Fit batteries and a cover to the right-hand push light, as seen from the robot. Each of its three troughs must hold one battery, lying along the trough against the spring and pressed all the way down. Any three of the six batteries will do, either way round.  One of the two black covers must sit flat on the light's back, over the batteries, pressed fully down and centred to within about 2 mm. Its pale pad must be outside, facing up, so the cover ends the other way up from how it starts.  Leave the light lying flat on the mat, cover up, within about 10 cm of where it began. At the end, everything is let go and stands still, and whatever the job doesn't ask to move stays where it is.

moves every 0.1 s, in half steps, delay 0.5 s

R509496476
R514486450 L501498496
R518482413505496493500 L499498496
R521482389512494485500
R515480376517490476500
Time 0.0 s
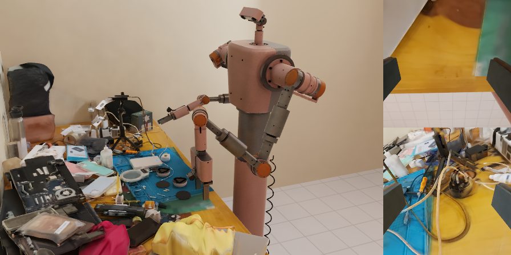C521 R455696784412535467477529593078e596673842 L510699585504600500470501595079e568678597

R509480369520488469500
R502480369522486468500
R501482367522486469500e368534359
R496482365519488471500e331536403
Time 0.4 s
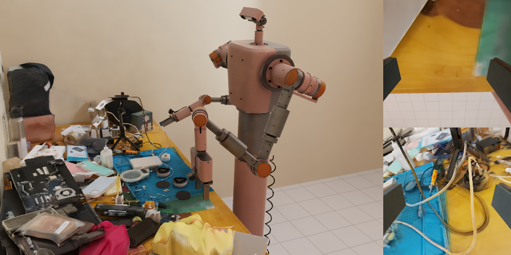C521 R459696771415541467477527593078e597676826 L510699585504600500469501595079e568678597

R492488368523484470500
R485490369525484471500
R485492369525484471500e292478434
R481494374525484471500e298456440
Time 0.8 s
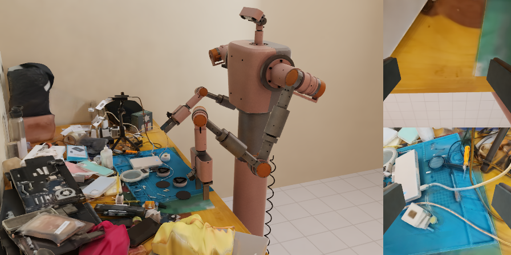C521 R463695744431565468472517594078e583684791 L510699585504600500469501595079e568678597

R480496384525484471500
R481498406521486476500
R480500420521488478500e374422461
R484500443514490484500e403434474
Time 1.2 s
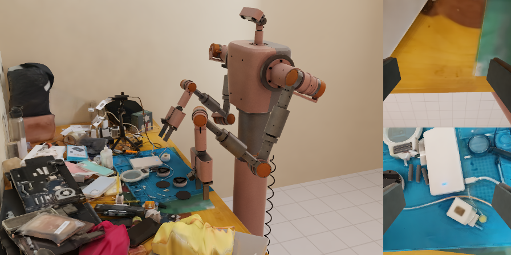C521 R463695720450583473467511594078e552688774 L510699585504600500469501595079e568678597

R484498462510492489500
R489498483506498496500
R492496499e483490500
R496494499e488496504
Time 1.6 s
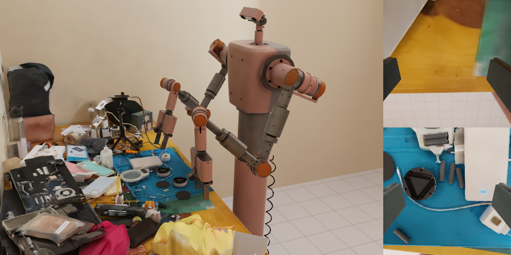C521 R461697694476596485457503590078e515675761 L510699585504600500469501595079e568678597

R494494500
R493496502
R496496501
R498496499
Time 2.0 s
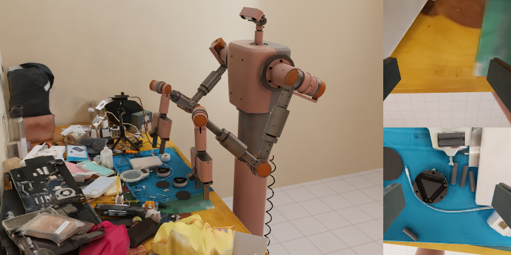C521 R460698687484598491453500589078e503666757 L510699585504600500469501595079e568678597

R498498499
hold
hold
hold
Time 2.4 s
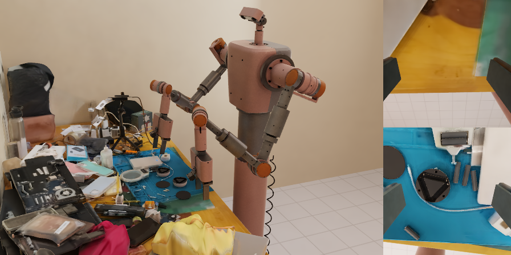C521 R460698687484598491453500588078e502666758 L510699585504600500469501595079e568678597

R483516494501498496491
R465530490502498494491
R453552488505498493485
R449568484505496493487e458470504
R457568489505498493493e459474507
R463560497505498493500
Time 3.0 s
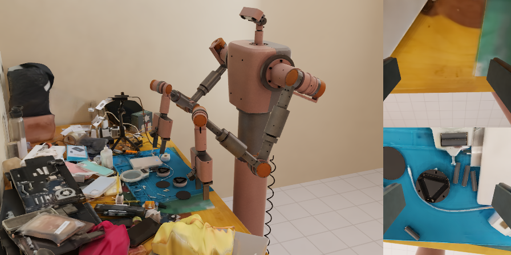C521 R460698687484598491453500588078e502666758 L510699585504600500469501595079e568678597

R480546501
R495534502
R500518500
R502506501
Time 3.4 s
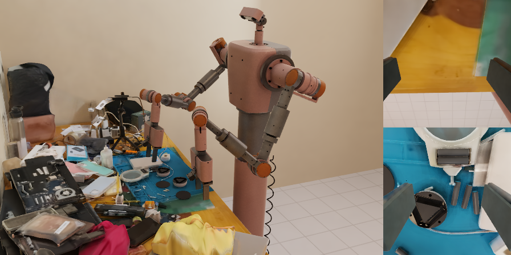C521 R450709684489599493451501587058e496661757 L510699585504600500469501595079e568678597

hold
hold
R503506492499498502500
R505512485499496502500
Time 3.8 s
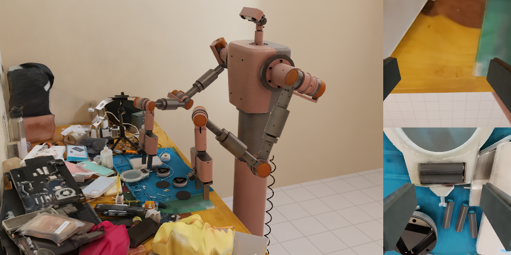C521 R446717684491599495451500587056e493659758 L510699585504600500469501595079e568678597

R502516488
R497516497
R496514501
R496510501
R498506499e489496507
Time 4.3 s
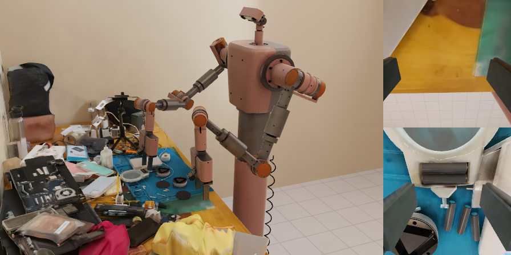C521 R446718684491599494451500587056e494659758 L510699585504600500469501595079e568678597

Re489496507
hold
hold
hold
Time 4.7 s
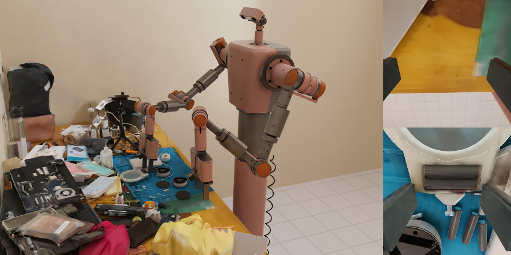C521 R446722682491599494450501586056e494659757 L510699585504600500469501595079e568678597

R500502500
R500506500
R500504500500500500495
R500502500500500500495
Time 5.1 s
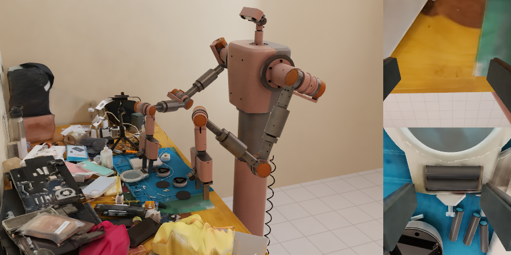C521 R446722681491599494449500586056e493658757 L510699585504600500469501595079e568678597

R500502500500500500492
R500502500500500500492
R500502500500500500492
R500502500500500500492
R500502500500500500492
R502502501500500500492
R502502501500500500495
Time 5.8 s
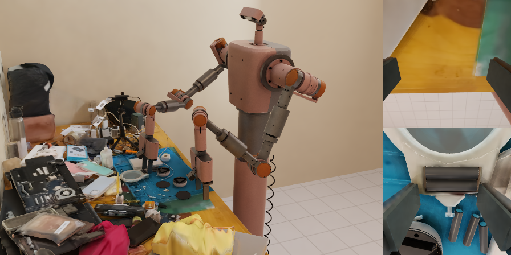C521 R446722681490599494449500586050e493658757 L510699585504600500469501595079e568678597

R500502500500500500492
R499502502500500500492
R502502501500500500495
R500502500500500500495
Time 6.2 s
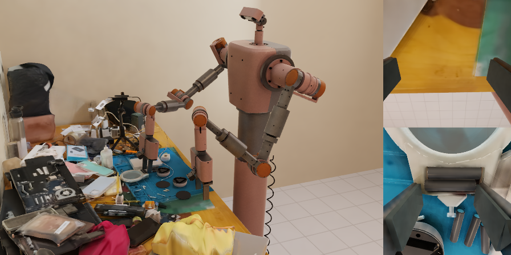C521 R446722681491599494449501586046e493658757 L510699585504600500469501595079e568678597

R502480501500500500506
R506460500
R539466499501518496500
R570478495502532494500
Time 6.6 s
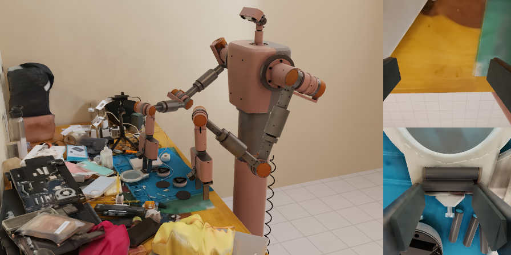C521 R446722681490599494449500586042e493658757 L510699585504600500469501595079e568678597

R572492494502528494500
R563500495502524494500e515514501
R543510498501516496500e504508506
R525516502501510498500
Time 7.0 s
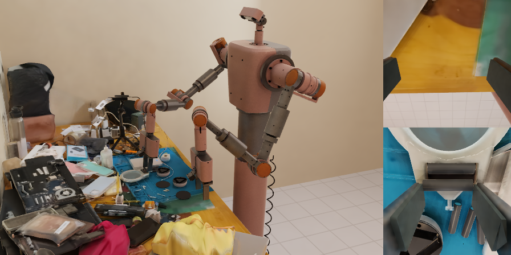C521 R448718682491599495452500588042e494659757 L510699585504600500469501595079e568678597

R511510504501506498500
R504502501
hold
hold
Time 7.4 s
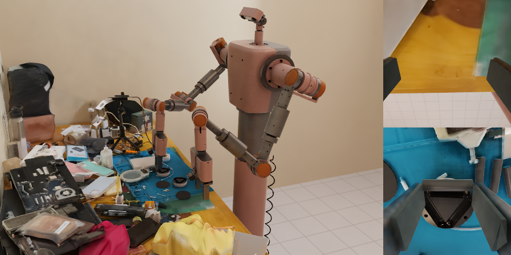C521 R461717680494600497472501596042e498661756 L510699585504600500469501595079e568678597

R499508504
R498514506
R499508504
R501504503
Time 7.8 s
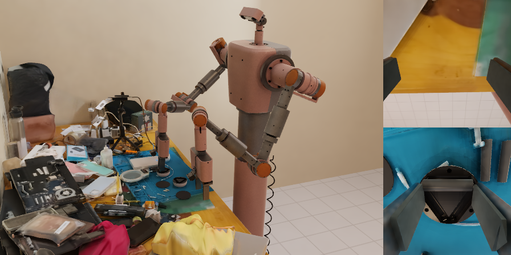C521 R464718681495600497475501597042e499662757 L510699585504600500469501595079e568678597

hold
hold
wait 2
R500500500500502500514
R500500500500502500508
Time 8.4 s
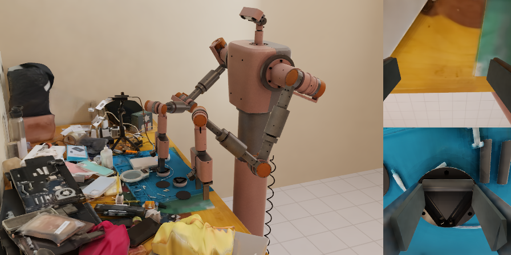C521 R463720682495600498475501597042e499663757 L510699585504600500469501595079e568678597

hold
hold
hold
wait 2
R500490500
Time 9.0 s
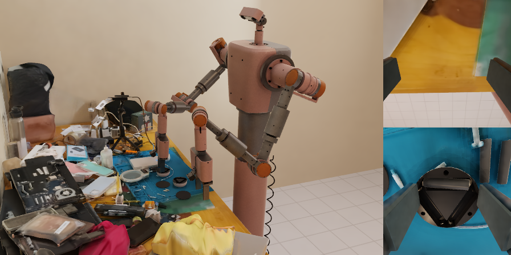C521 R463720682495600498475501597052e499663757 L510699585504600500469501595079e568678597

R499480502
R498486499503476503460
R497496497504452506460
R494502498507432509470e474490512
R494504498509420510485e471490515
R492504499509416512500
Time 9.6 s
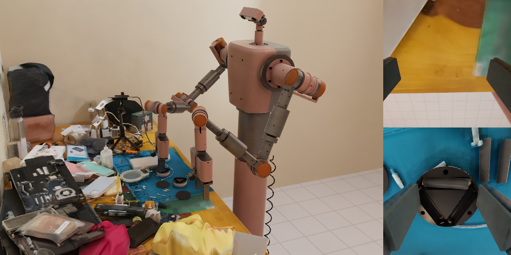C521 R464719682495600498475501597050e498663757 L510699585504600500469501595079e568678597

R492504497509414512500
R492504497509418512500
R492502497509420512500
R494502498507428509500
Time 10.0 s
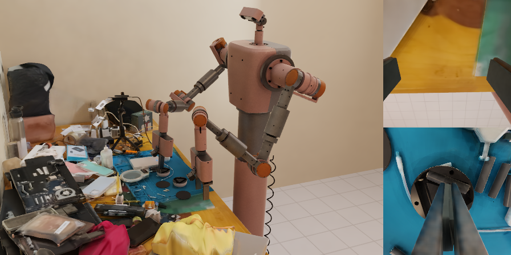C521 R463718682492600499445497583000e496661758 L510699585504600500469501595079e568678597

R494502500506438508500
R494502500504454506500
R496502499504466506500e502508505
R498500499503482503500e508508501
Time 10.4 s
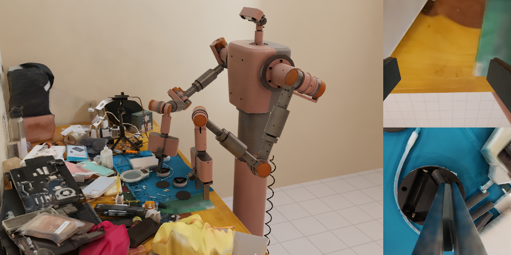C521 R462719681485599497404486524000e491660762 L510699585504600500469501595079e568678597

hold
hold
hold
hold
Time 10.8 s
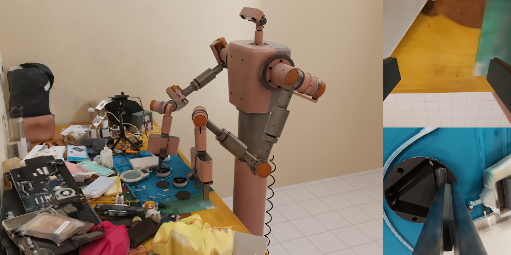C521 R460719680481598494404480481000e487660765 L510699585504600500469501595079e568678597

R505514498498498499500
R508526494
R507518498
R503506499
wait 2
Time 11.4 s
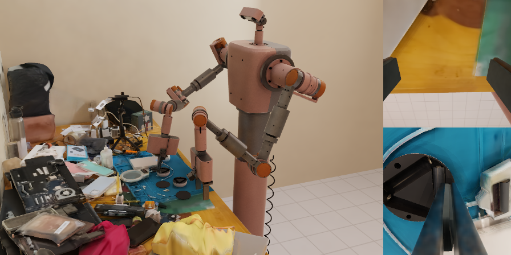C521 R460720680481598493405480476000e488661765 L510699585504600500469501595079e568678597

hold
hold
R502488501
R502476501
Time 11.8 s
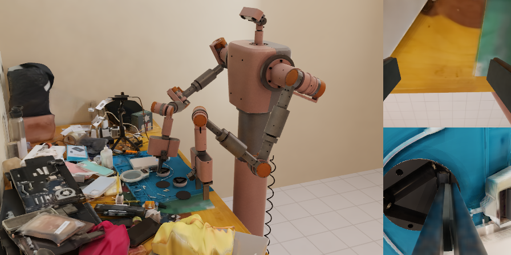C521 R461722680481598492405479476000e489662765 L510699585504600500469501595079e568678597

R496478501497522497514
R492482499493544495511
R477482498490564492519
R464482500489576490516
R453484500489578490521
R447486500489580490517
R449490501490576488514
R453496500489574490510
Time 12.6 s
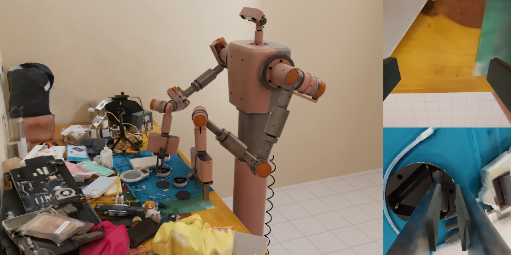C521 R460718680482598493402482500018e489660764 L510699585504600500469501595079e568678597

R463500502490562492500
R474504501492548493500
R485516501497524497500
R493526502
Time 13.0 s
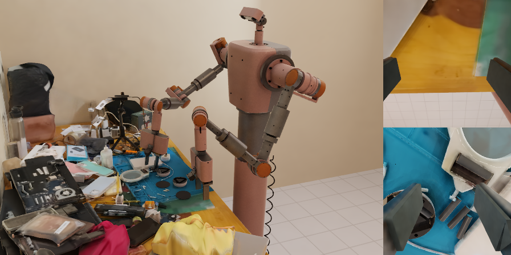C521 R450715680486599495419492558049e489657759 L510699585504600500469501595079e568678597

R499518502
R501506503
hold
hold
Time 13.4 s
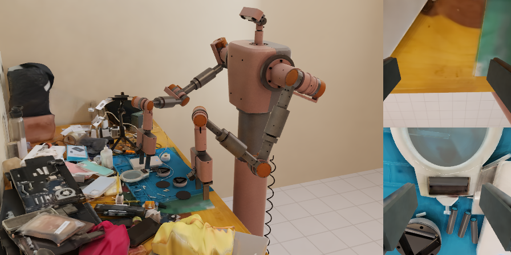C521 R443715681490599494448500586055e488654757 L510699585504600500469501595079e568678597

hold
R498504493499500497500
R494508487
R494514494
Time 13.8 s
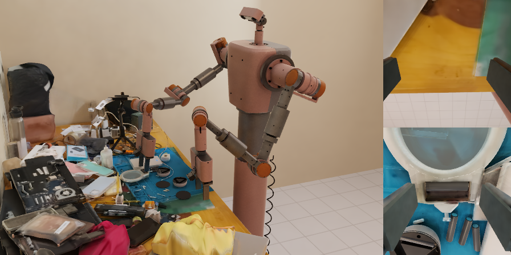C521 R443718680490599494450500587055e489654757 L510699585504600500469501595079e568678597

R494514500
R495512502
R495512502
R496506501
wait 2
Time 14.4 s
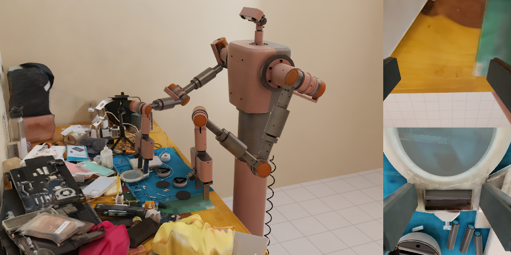C521 R441720680490599494450500587055e489652756 L510699585504600500469501595079e568678597

hold
R499504497
R501506498
R499504497500500500495
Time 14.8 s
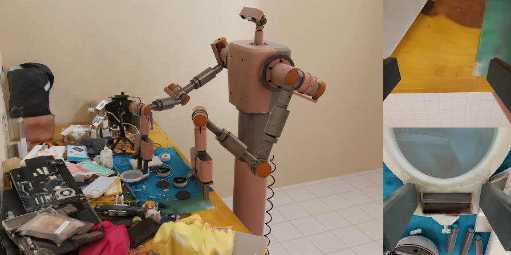C521 R441722680491599494450501587055e489652755 L510699585504600500469501595079e568678597

R498504499500500500495
R498504499499500502492
R498502499499500502492
R499504502500500500492
R499502502500500500492
R499500502500500500492
R500502500500500500492
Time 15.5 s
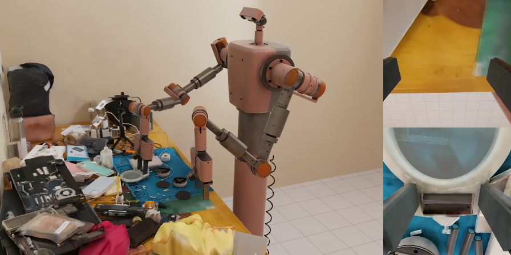C521 R441722679491599494450501586052e489652755 L510699585504600500469501595079e568678597

R500502500500500500495
R499500502500500500495
R506480502500498500506
R509462503501496498500
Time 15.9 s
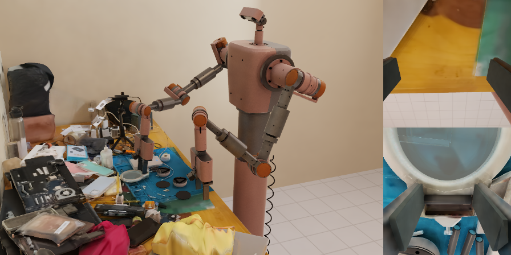C521 R441722679490599493449501586042e489652755 L510699585504600500469501595079e568678597

R540466506503464497500
R571478510506434496500
R588492515508432496500
R595500515508436496500
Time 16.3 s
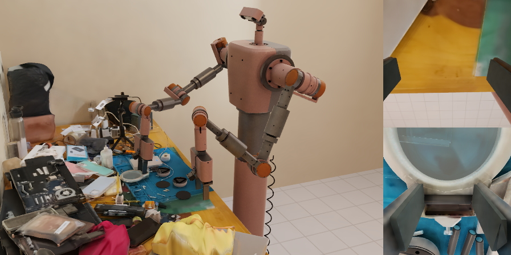C521 R441721679490599493449501586042e489652756 L510699585504600500469501595079e568678597

R576504513506444496500
R557508512503452497500
R535512508503470499500
R519514507503484499500
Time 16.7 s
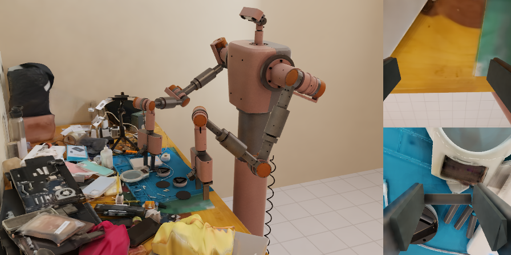C521 R449716681494600494428500570042e489655758 L510699585504600500469501595079e568678597

R508506503500492500500
hold
hold
hold
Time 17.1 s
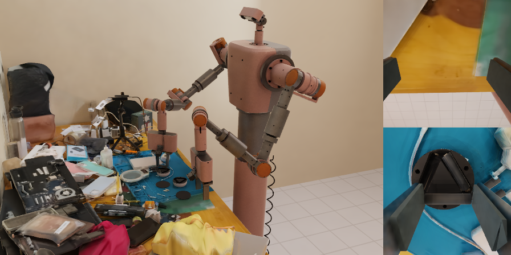C521 R466717684499600497405500531042e492661761 L510699585504600500469501595079e568678597

hold
R497506501500502500500
R497514503503504499500
R499510502
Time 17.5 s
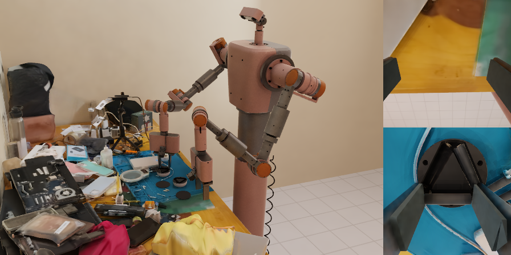C521 R468718684499600498403500526042e492662762 L510699585504600500469501595079e568678597

hold
hold
hold
hold
R500500500500500500514
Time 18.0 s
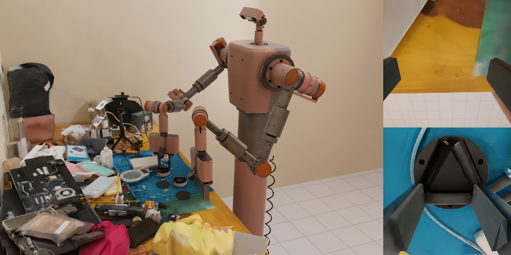C521 R467720685500600499404501527042e492662762 L510699585504600500469501595079e568678597

R498500499500500500508
hold
hold
hold
hold
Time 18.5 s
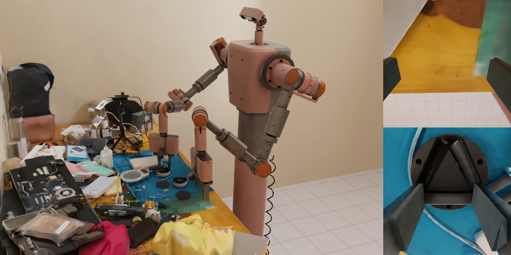C521 R467720685500600499404501528042e492662762 L510699585504600500469501595079e568678597

hold
R500490500
R500480500
R500486500496524499460
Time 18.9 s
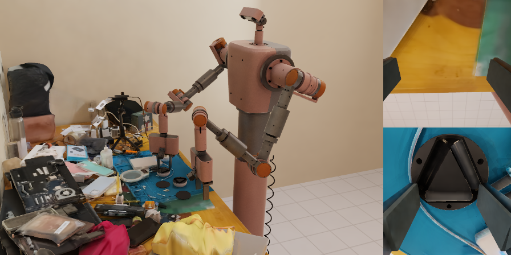C521 R467720685500600499404501528051e492662762 L510699585504600500469501595079e568678597

R500496500492548497460
R502502501491566495470
R502504501490580492485
R500502500488584492500
R500502500488584492500e518528521
R502504501487584493500e517528523
